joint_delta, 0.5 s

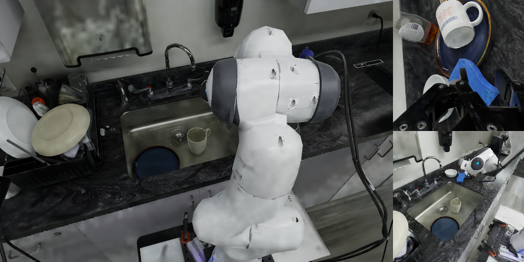R joints -20 6 2 -133 -106 149 16, 568 -257 141, 47 -68 -57, -62 21 -76, 40. Camera -179 170 868, 62 -17 -76, -26 -97 0

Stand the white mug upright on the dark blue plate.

R465627481627252516614501
